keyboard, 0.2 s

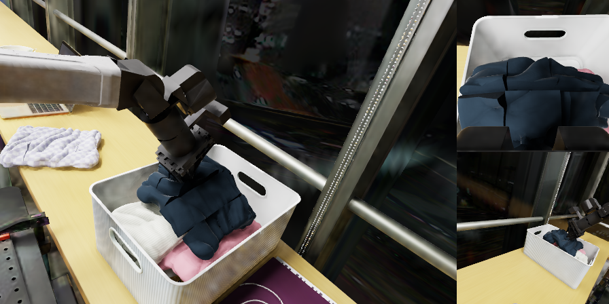R -17 368 499, 43 78 45, 73 0 -69, 11. Camera 551, 10 48 87, 98 -21 0

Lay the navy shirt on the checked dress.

> a1 r4 x11
